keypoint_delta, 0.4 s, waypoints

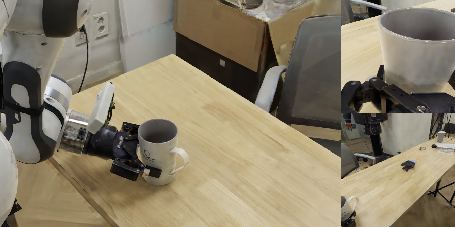R -15 765 853, 95 31 -8, -8 0 -100, 84. Camera 815, 0 60 80, 100 0 0

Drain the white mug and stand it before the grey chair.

R500501501497500458504500542
